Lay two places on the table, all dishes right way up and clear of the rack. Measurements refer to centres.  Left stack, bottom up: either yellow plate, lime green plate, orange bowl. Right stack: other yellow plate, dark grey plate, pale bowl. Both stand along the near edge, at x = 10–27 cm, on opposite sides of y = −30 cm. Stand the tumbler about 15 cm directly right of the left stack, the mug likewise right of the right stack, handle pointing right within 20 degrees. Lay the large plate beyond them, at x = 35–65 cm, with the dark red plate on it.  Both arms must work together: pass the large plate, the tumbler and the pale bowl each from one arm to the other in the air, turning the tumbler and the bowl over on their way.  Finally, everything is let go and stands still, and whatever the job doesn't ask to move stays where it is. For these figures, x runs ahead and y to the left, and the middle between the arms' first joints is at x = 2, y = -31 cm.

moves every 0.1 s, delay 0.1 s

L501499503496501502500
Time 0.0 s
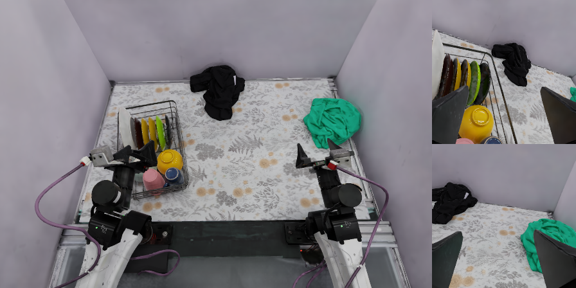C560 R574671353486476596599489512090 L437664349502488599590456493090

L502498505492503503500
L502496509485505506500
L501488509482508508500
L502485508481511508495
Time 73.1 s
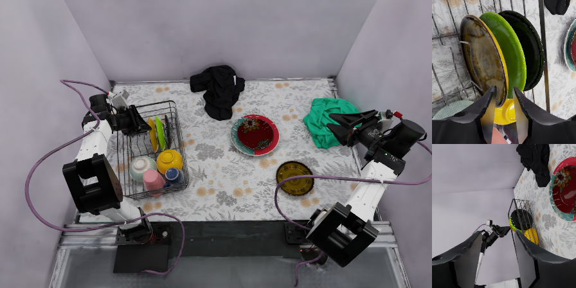C560 R588663369454517587512598488042 L430702389544567560584445500021

L508507503
L506505503
L504503502
L504503501
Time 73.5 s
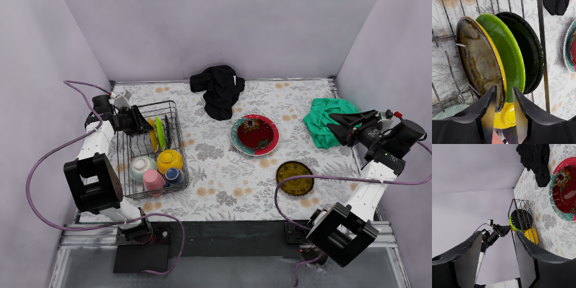C560 R588663369454517587512598488042 L431703390544566560583445500021

L504503500
L504503500
L504503500
L502501501
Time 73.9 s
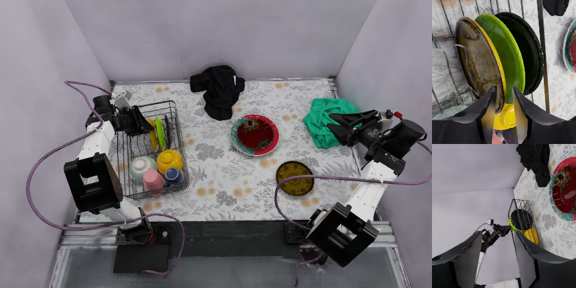C560 R588663369454517587512598488042 L432704390544566560583444500021

hold
hold
hold
hold
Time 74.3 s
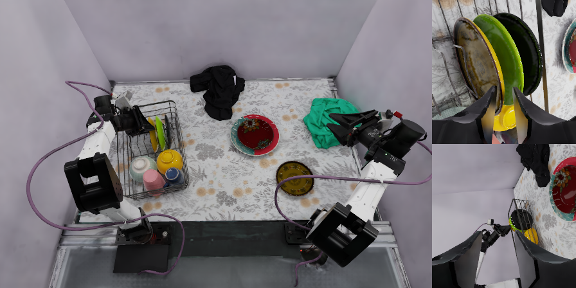C560 R588663369454517587512598488042 L432704390545566560583444500021

hold
L499500499500500501480
L499501499499500501480
L500501499499500501488
hold
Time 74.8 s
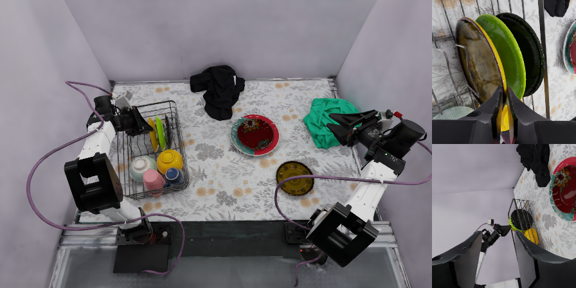C560 R588663369454517587512598488042 L431704390544566560583444501005

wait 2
L501487498
L501475497499501500496
L502457495497501499496
L502441493
L497436492498499504496
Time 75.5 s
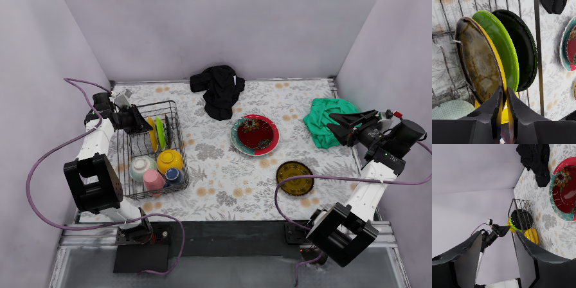C560 R588663369454517587512598488042 L432696389544568558583444503005

L493441488496498508496
L497447479495499516496
L501450472496500523496
L504459466496501528496
